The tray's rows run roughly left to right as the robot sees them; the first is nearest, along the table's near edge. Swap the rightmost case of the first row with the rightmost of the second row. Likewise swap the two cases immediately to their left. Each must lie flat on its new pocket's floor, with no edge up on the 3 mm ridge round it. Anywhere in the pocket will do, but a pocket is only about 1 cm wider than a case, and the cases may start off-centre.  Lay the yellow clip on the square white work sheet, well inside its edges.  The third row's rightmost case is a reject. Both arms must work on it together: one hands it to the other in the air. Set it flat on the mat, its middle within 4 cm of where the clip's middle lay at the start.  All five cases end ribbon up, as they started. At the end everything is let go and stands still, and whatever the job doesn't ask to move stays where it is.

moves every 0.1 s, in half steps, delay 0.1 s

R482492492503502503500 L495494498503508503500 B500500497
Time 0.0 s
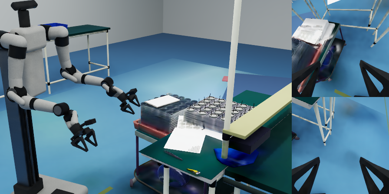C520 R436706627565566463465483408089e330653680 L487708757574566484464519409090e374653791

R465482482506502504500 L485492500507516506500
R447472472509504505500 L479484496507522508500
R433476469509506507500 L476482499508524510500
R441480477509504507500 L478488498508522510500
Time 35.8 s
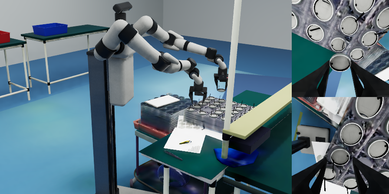C520 R578689738500599514598502481058e520608679 L619678768500600496401500515047e534602795

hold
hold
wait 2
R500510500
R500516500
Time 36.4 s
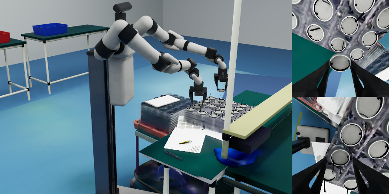C520 R578690739501599514598502481058e520609679 L619678768500600496401500515047e534602795

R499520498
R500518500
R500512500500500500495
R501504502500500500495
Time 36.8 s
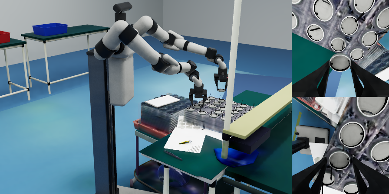C520 R578693738501599514598502480057e519610680 L619678768500600496401500515047e534602795

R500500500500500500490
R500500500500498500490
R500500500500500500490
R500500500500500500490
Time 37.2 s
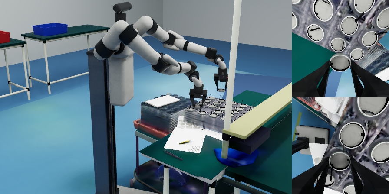C520 R578693738501599514598502480047e519610680 L619678768500600496401500515047e534602795

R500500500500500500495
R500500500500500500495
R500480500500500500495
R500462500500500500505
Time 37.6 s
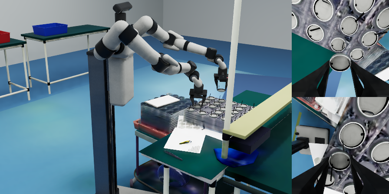C520 R578693739501599514598502481047e519610680 L619678768500600496401500515047e534602795

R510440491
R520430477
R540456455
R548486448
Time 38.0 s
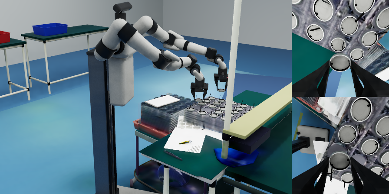C520 R580682738502599515598501482047e521605678 L619678768500600496401500515047e534602795

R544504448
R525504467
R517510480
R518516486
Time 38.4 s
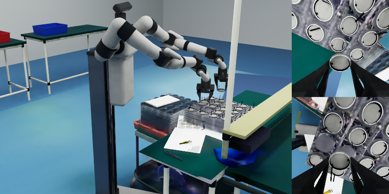C520 R587683730501599514598502481047e521602677 L619678768500600496401500515047e534602795

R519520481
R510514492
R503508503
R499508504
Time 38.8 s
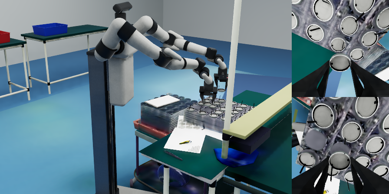C520 R591685727502599513598501481047e522602678 L619678768500600496401500515047e534602795

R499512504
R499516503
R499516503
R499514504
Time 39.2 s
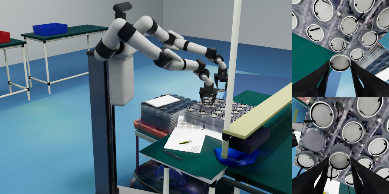C520 R591688727501599513598502481047e522603679 L619678768500600496401500515047e534602795

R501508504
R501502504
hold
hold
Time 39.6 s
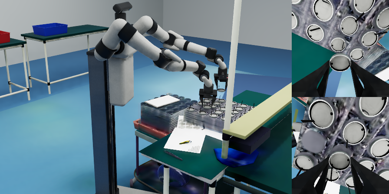C520 R590689727501599513598502481047e521604680 L619678768500600496401500515047e534602795

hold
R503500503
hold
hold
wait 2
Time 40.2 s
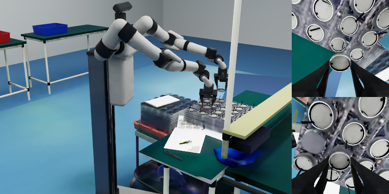C520 R591689727501599514598502481047e521604680 L619678768500600496401500515047e534602795

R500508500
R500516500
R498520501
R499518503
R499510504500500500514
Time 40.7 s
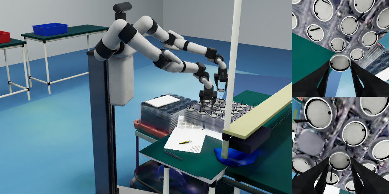C520 R591692727501599514598502481047e521605682 L619678768500600496401500515047e534602795

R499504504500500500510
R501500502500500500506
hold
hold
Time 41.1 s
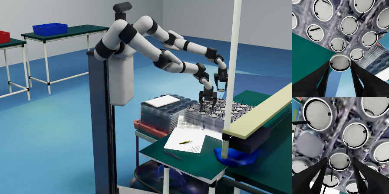C520 R591693727501599514598502481057e521606682 L619678768500600496401500515047e534602795

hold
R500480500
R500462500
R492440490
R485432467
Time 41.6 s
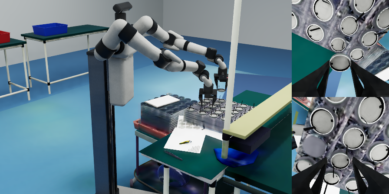C520 R591688730502599516598501481057e521604680 L619678768500600496401500515047e534602795

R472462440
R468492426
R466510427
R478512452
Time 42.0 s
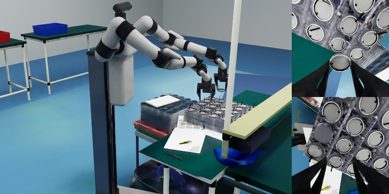C520 R586680722502599515598501482057e520601667 L619678768500600496401500515047e534602795

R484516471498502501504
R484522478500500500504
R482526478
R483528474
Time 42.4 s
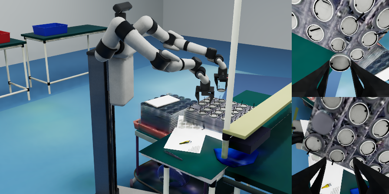C520 R584682716503599514598500481059e518602662 L619678768500600496401500515047e535602795

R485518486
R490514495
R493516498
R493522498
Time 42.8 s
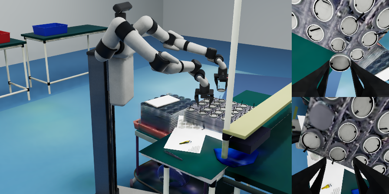C520 R583685714503599514598500481059e517604660 L619678768500600496401500515047e535602795

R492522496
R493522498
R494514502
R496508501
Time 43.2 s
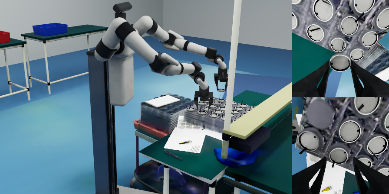C520 R582688713502599515598501480059e517605660 L619678768500600496401500515047e535602795

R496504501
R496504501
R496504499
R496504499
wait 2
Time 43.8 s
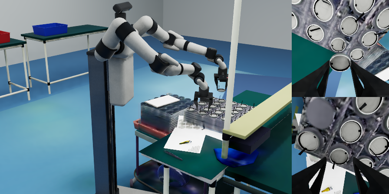C520 R582689713502599514598501480059e517606660 L619678768500600496401500515047e535602795

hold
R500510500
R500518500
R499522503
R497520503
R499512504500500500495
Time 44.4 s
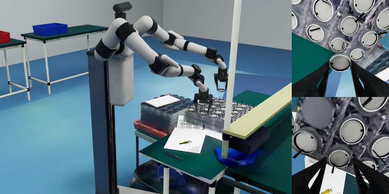C520 R582692713502599514598501480059e517607661 L619678768500600496401500515047e535602795

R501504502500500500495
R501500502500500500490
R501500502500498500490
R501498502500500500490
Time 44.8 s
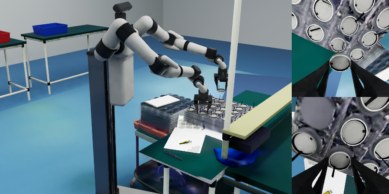C520 R582693713501599514598501480050e517608662 L619678768500600496401500515047e535602795

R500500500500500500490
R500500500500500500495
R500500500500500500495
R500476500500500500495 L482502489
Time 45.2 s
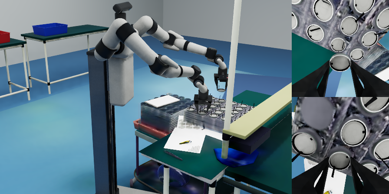C520 R582693714502599514598501480047e517607661 L619678768500600496401500515047e534601795

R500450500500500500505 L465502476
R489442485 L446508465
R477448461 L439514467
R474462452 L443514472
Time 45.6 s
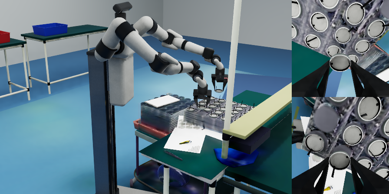C520 R580685715502599515598500482047e516604658 L612678761500600495401501515047e532600798

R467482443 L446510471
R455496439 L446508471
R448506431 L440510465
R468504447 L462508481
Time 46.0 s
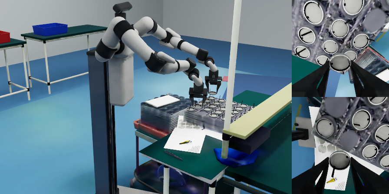C520 R572681706502599515598501482047e512601647 L601679754500600495401501515047e530598801

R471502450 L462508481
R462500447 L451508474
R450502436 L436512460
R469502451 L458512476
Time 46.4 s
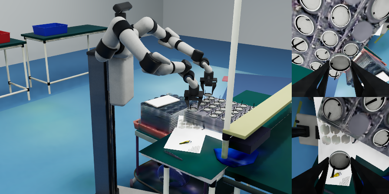C520 R565682697502599515598501482047e506599638 L593679748501600496401501515047e528598803

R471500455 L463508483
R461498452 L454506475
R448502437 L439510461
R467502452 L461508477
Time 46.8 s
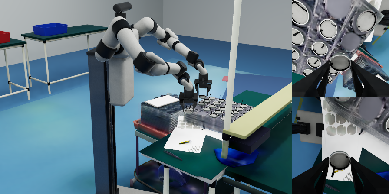C520 R557682688502599515598501482047e498597631 L584681743500600496401501515047e528598803

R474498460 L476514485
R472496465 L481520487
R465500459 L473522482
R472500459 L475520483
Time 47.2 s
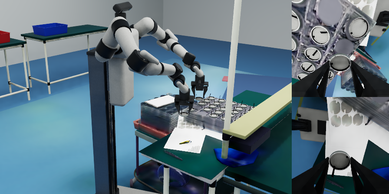C520 R551683680501599514598501481047e492594625 L579683740500600496401501514047e528600802

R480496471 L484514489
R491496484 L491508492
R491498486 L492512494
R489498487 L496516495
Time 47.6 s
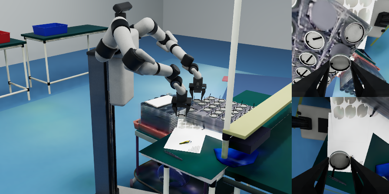C520 R547683676501599514598501481047e487592623 L577685738500600496401500515047e528602802

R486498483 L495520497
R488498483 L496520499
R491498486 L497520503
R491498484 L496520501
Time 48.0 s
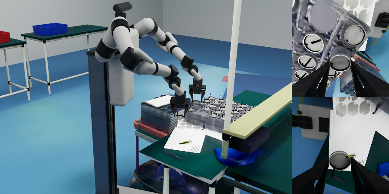C520 R545683673501599514598502481047e485591621 L577687737500600496401501515047e528603801

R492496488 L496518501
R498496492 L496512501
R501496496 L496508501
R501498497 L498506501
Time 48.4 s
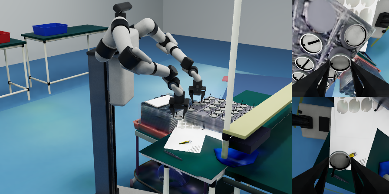C520 R544683672501599514598502481047e484590621 L577689738500600496401501514047e528604801

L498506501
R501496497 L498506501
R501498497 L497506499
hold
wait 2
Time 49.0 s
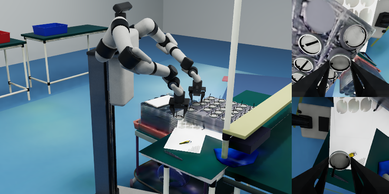C520 R544683672501599514598501481047e484590621 L576690737500600496401500515047e528605801

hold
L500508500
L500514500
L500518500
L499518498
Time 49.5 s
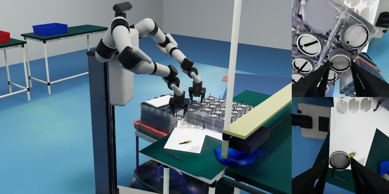C520 R544683672501599514598501481047e484590621 L576691738500600496401501514047e528606801

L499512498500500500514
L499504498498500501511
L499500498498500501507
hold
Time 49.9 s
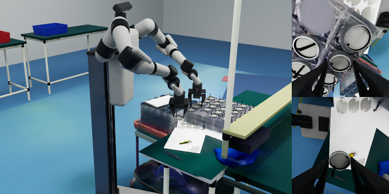C520 R544683672502599514598501481047e484590621 L576694737500600496401500515057e527607800

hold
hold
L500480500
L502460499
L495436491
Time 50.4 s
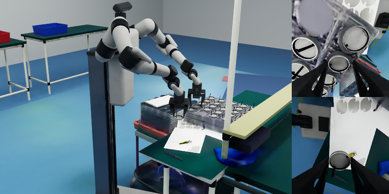C520 R544683672501599514598501481047e484590621 L576692737499600495401500515057e528606800

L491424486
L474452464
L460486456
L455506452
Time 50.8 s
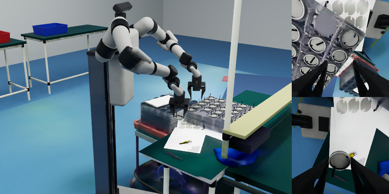C520 R544683672501599514598501481047e484590621 L574682733501600496401501514057e529601801

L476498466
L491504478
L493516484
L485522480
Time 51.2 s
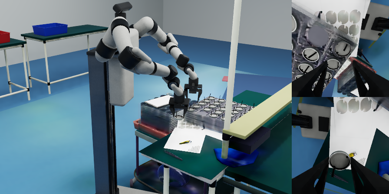C520 R544683672501599514598501481047e484590621 L569683727500600495401500515057e530605798

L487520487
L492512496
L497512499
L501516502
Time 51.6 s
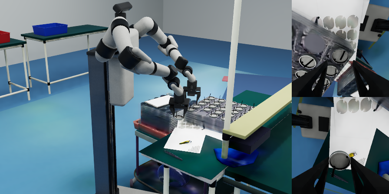C520 R544683672501599514598501481047e484590621 L567686724499600494401500515057e530607796

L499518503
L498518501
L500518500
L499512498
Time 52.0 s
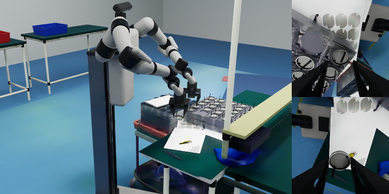C520 R544683672501599514598501481047e484590621 L567689725500600495401500514057e530609796

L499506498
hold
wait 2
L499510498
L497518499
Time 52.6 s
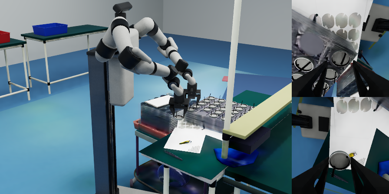C520 R544683672501599514598501481047e484590621 L567690725500600495401500514057e530610795

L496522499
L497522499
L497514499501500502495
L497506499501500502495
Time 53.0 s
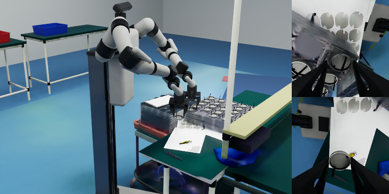C520 R544683672501599514598501481047e484590621 L567693725500600495401500514056e530612795

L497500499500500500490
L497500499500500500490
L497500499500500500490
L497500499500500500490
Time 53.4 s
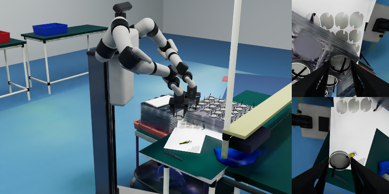C520 R544683672501599514598501481047e484590621 L567694725499600495401500514047e530612794

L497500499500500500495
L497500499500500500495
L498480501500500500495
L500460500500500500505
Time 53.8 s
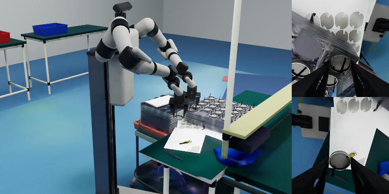C520 R544683672501599514598501481047e484590621 L567694724500600495401500514047e530612794

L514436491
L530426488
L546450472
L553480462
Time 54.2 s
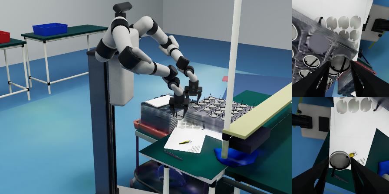C520 R544683672501599514598501481047e484590621 L570683722500600496401501514047e532607793

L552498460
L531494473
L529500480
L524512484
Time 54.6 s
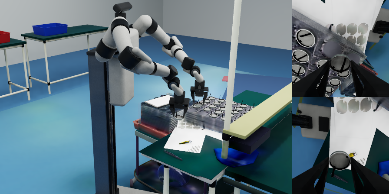C520 R544683672501599514598501481047e484590621 L577683716499600496401500514047e536608787

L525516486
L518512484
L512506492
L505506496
